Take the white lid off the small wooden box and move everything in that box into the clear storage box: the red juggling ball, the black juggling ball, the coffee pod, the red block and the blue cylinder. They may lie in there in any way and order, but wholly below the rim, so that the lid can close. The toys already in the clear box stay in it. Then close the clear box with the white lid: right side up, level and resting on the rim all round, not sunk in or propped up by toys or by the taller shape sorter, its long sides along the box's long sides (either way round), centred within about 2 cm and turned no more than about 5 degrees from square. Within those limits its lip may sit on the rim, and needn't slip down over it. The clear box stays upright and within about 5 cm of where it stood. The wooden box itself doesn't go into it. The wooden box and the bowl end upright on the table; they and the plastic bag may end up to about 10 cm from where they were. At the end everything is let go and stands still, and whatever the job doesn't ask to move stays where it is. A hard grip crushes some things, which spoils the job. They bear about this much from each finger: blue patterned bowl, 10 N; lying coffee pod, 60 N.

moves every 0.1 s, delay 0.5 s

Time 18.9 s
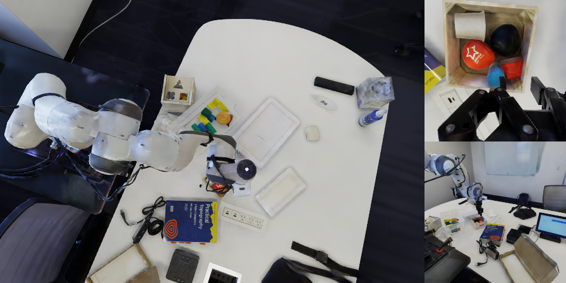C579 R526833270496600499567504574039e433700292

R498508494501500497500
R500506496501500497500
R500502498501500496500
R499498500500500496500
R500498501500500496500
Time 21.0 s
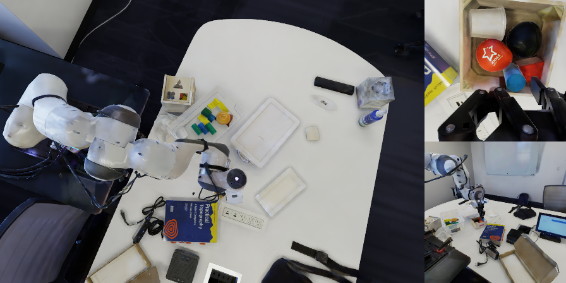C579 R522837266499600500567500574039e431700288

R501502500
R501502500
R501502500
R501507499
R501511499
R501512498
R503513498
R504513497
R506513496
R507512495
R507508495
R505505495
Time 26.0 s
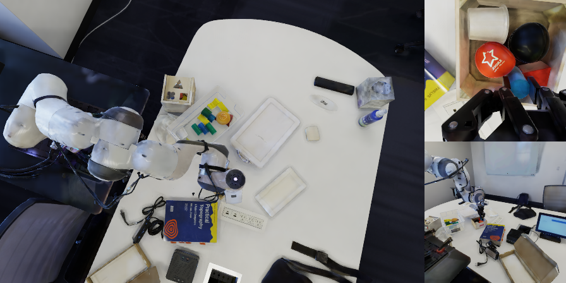C579 R521843266499600500567500574029e432703288

R496494513
R498491511
R498470507
R498451504
R495437512
R492430521
R486441534501502502490
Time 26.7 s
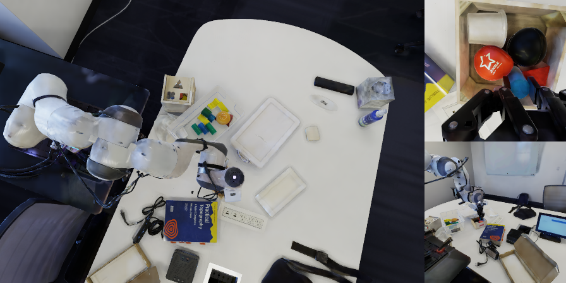C579 R520841269499600500567500575029e431700289

R483455543502502503490
R482468548501503503490
R485482539501503503490
R487485538501503503490
R489484538502503502490
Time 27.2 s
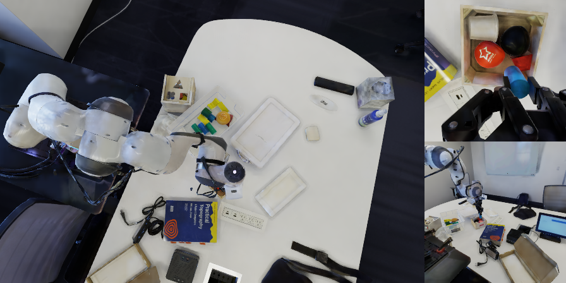C579 R522822272502600499567499575029e428688292

R490481541502503501490
R492483534502503501490
R492485538501503501490
R492489541501503501490
R492491547501503501490
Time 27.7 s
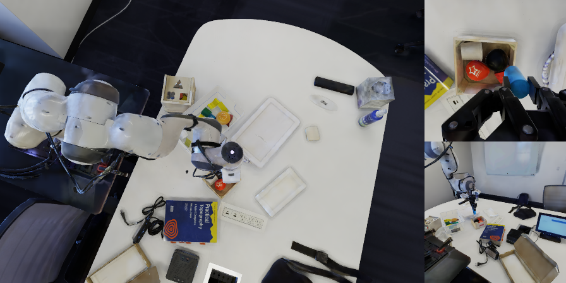C579 R517814287500600499568500574029e424677299

R494493539502503500490
R495495540502503500490
R496496541502504499490
R496497546502504499490
R498497538502503499490
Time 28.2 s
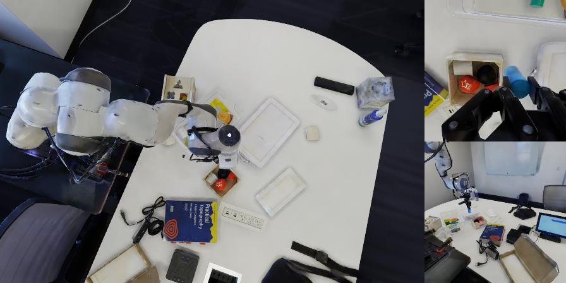C579 R515810299500600499569501573029e421672303

R498499541502503499490
R499500542501504499490
R499501546501504499490
R500501538501503499490
R502513532501503498490
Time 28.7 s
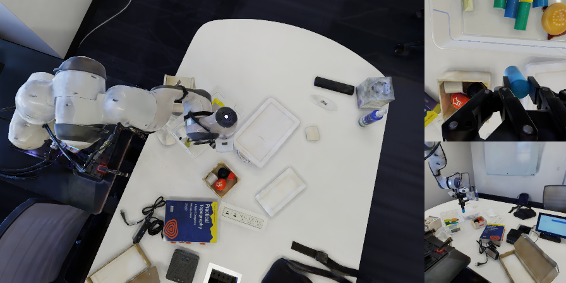C579 R511809315498600499570502571029e420670310

R503525525501503498490
R504536522501503498490
R506548515501503499490
R509555510
R513557504
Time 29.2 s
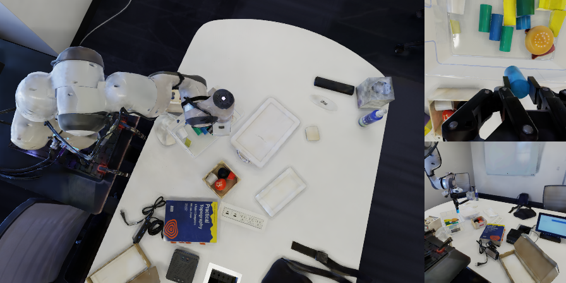C579 R509810330498600499572502570029e421670315

R517546501
R520541501
R520536502
R520533503
R519531503
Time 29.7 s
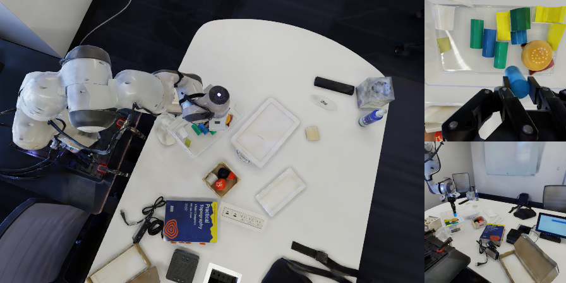C579 R505823335498600500573501568029e425675318

R518528503
R518525502
R517522501
R513524499
R512524499
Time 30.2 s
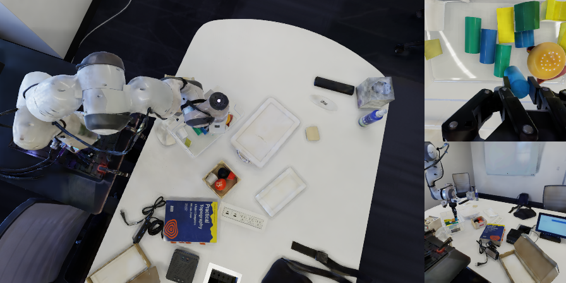C579 R506833335498600501573501568029e430682318

R514519500
R515514502
R513508502500502498514
R511504502499502498512
R510504501499501498512
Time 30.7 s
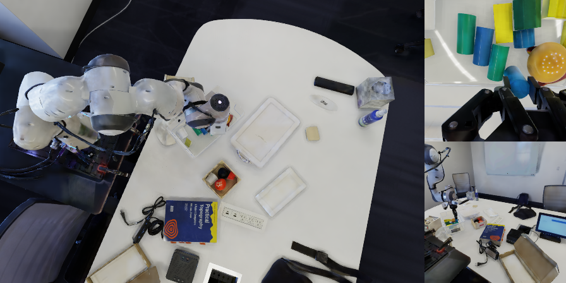C579 R506839335498600501574501568029e433687319

R510504501499501498505
R510504501
R509504501
R509504500
R509504500
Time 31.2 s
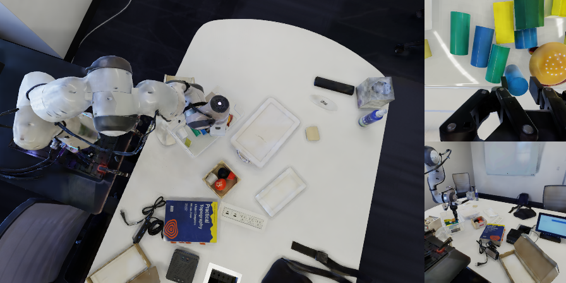C579 R507841335498600501574501567041e433688319

R508504501
R507504501
R506504501
R504504501
R502504500
R501502500
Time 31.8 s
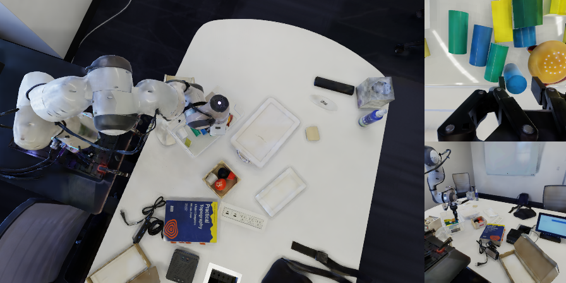C579 R507841335499600500574501567041e433688319

hold
hold
hold
hold
hold
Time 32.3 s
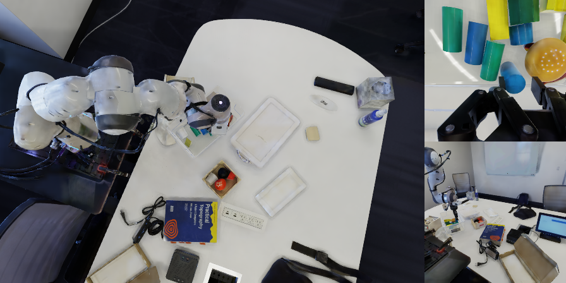C579 R509842335500600500575500567041e434690320

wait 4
R495494499
R491489499
R490465499
R489442499
R488427489500501502518
R485421478500503504518
R483440464500506505515
R482463455500508506506
R482484452501509507500
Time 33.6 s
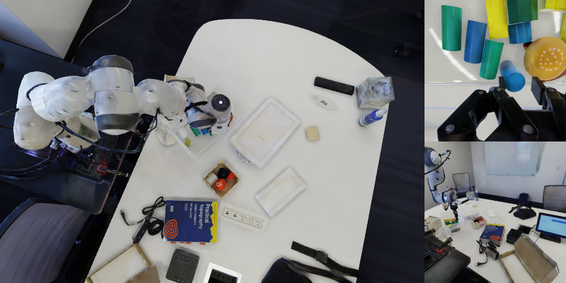C579 R510838335502600500574499567041e432686319

R483497466502506506500
R487503467502506506500
R490505466501506506500
R493506461501507506500
R495505470502505505500
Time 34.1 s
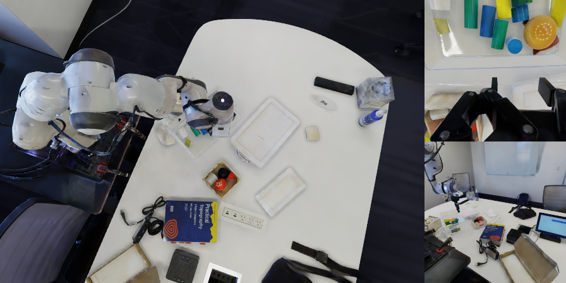C579 R511817323500600496579502561059e425674316

R499508468502505505500
R501511466502506506500
R502514461502507506500
R502513470502505505500
R503515469502505505500
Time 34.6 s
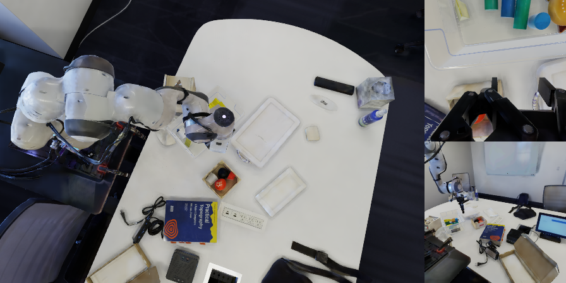C579 R508819308496600494584506554059e424674311

R502516467502506505500
R503517463502507506500
R503514471503506505500
R504515469503506505500
R504516467503506505500
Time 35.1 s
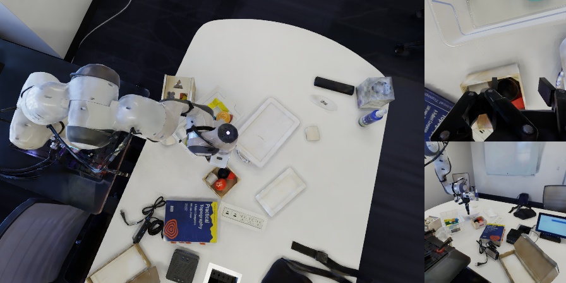C579 R508822294493599493588510547059e426678307

R504517464503507505500
R504515471503505504500
R504519477504504503500
R504522484504502503500
R504523489504501503500
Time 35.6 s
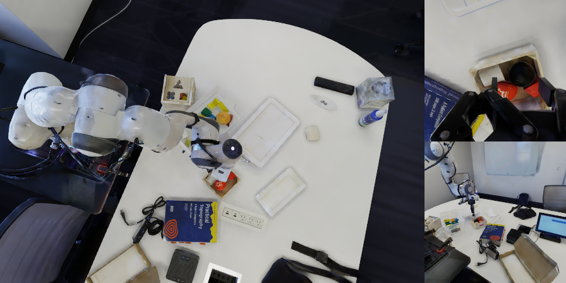C579 R509825282489599492591514539059e429683303

R504522491504501503500
R504520493504501503500
R503516495504501503500
R502514496504500502500
R502512497505500502500
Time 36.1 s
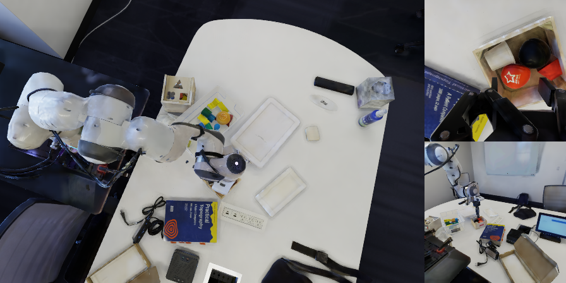C579 R510831269486599491593516533059e431690299

R501510498505500502500
R498506500505500502500
R496502502505500502500
R496500504505500502500
R496500505505499502500
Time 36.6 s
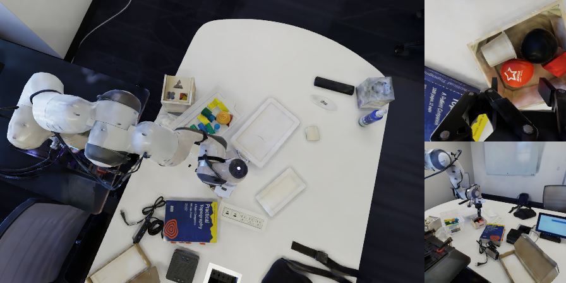C579 R511836266485598491593517531059e433695297

R496500505505499502500
R496500505505499502500
R496500505505500502500
R496500505505500502500
R497500504504500502500
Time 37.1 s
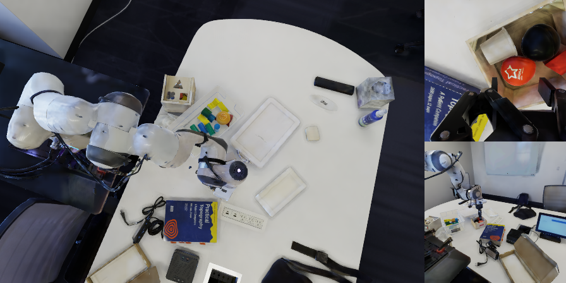C579 R511837265485598491593517531059e433696297

R499500502
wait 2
R501501502
R501502502
R500502501
hold
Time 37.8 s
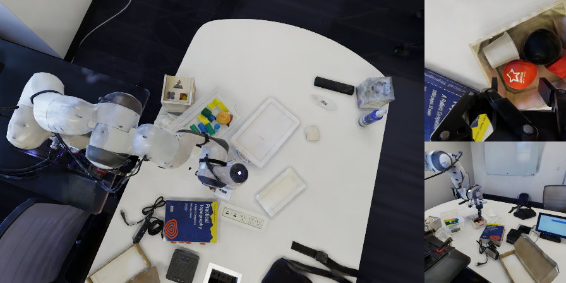C579 R510837266483598494593518532059e433696297

hold
hold
hold
hold
hold
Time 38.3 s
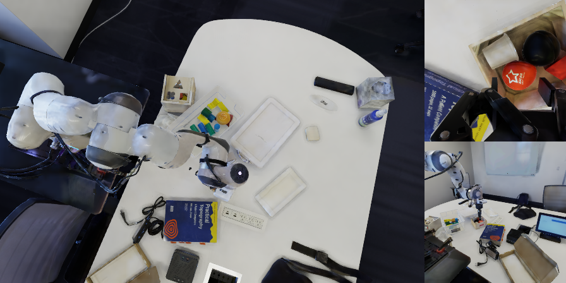C579 R510837266483598495593518532059e433697296

R502502500498500502500
R502503499497499505500
R503512498497499506500
R504520497496499506500
R504526496496499504500
R503527495496500503500
R502524494496500502500
R502515494496500501500
R502511494496500501500
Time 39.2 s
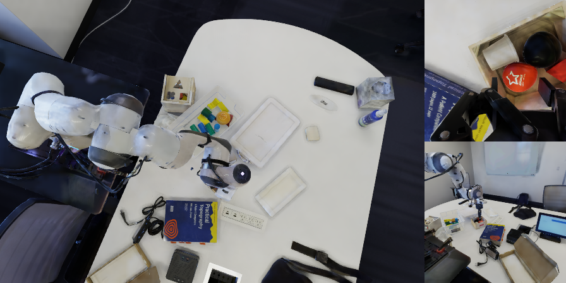C579 R510839267479598496592521532059e434700296

R502508494496500501500
R501508494496500501500
R500509495496500501500
R500509495496500501500
R499506496496500501500
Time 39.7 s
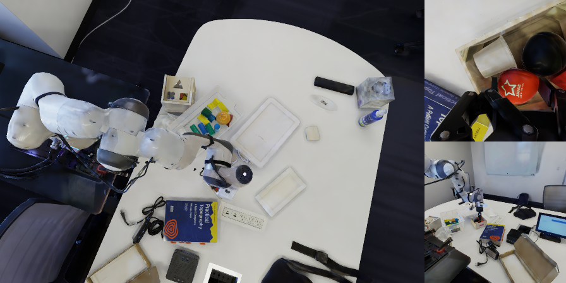C579 R510847267477597496592523533059e436708296

R498503496496500500500
R498500496496500500500
R499499496496500500500
R499499496496500500500
R499499496496500500500
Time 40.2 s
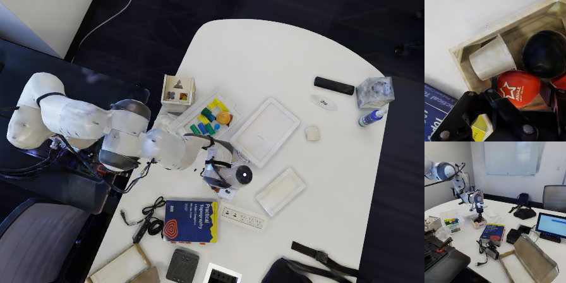C579 R510850267477597496592523533059e437710296

R499499496496500500500
R499499496496500500500
R499499496496500500500
R499499497497500500500
hold
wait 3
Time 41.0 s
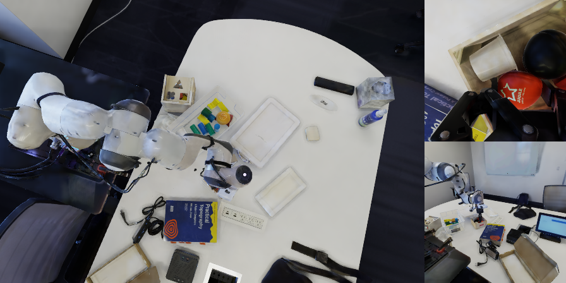C579 R510850266477597494592524532059e437711296

hold
hold
hold
hold
hold
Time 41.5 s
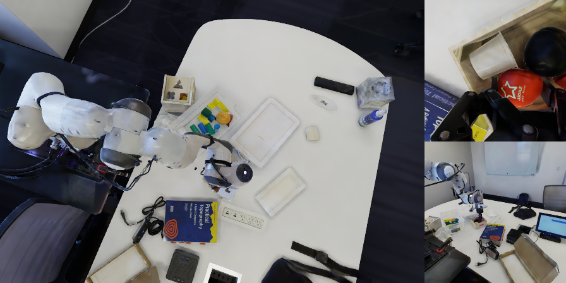C579 R510850265477597492592525531059e437711297

hold
R500498501500500500460
R500498501500500500460
R500498501500500500460
R500499501500500500460
R500499501500500500460
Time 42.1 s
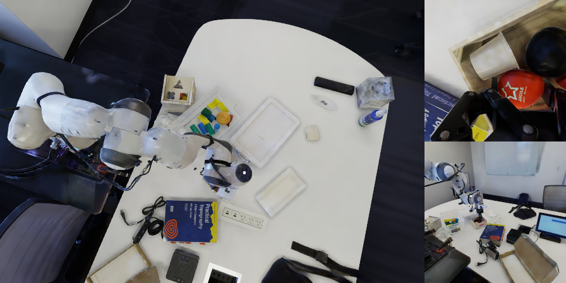C579 R510851266477597492592525531059e437711297

R500500501500500500460
R497495502
R493490503
R492469503
R493449503
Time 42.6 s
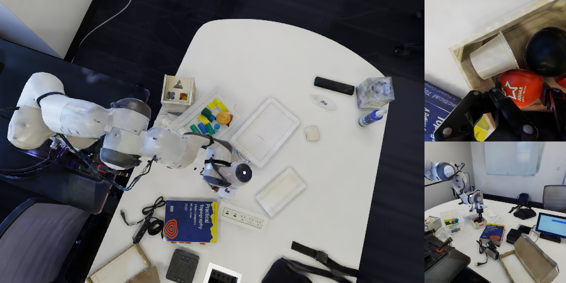C579 R510850266477597492592524531050e437710297

R493435511
R492428520501500500490
R489439533501501500490
R487453543502502500490
R486466548502502500490
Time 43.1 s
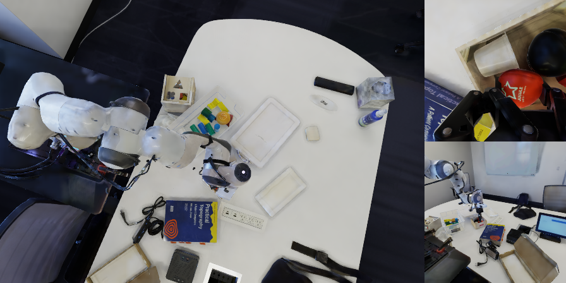C579 R509847266477597492592524531050e436706298

R488479537
R491483536502502499490
R494484536502503498490
R497482541502503496490
R499484534502503497490
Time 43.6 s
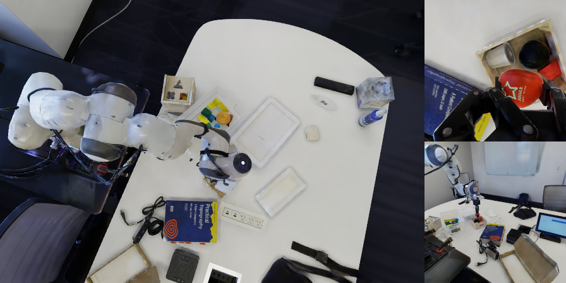C579 R509825275481598492593521531050e431688302

R499486537502503497490
R500489540502503496490
R500492546503504496490
R500494537503503497490
R500496539503503497490
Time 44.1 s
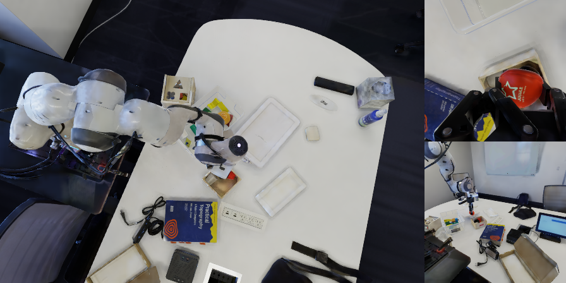C579 R507819289482598493593519530050e427679307

R502497541503504496490
R502498546503504496490
R502498538503504497490
R502497539503504497490
R503497541503504497490
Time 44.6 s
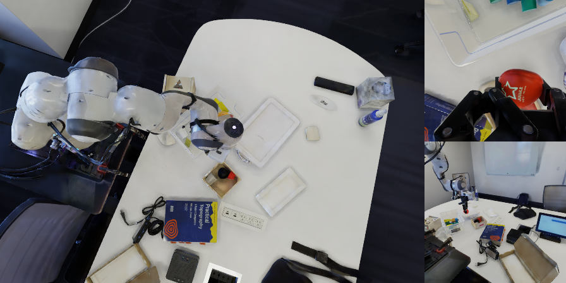C579 R505817303485599494594516529050e425675313

R503497545503504496490
R503497537503504497490
R503497539503504497490
R503497541503504497490
R504497546503504497490
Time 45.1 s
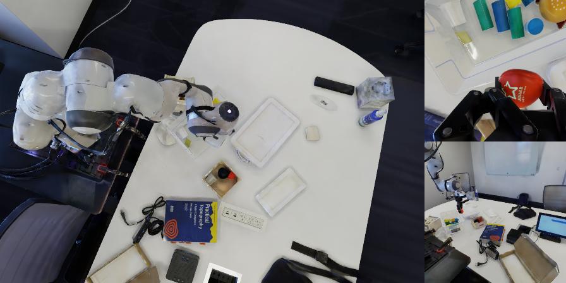C579 R505817318489599495595513528050e424673318

R504497537503504497490
R504503538503504497490
R505509538503504497490
R505515542503504497490
R506528535503504497490
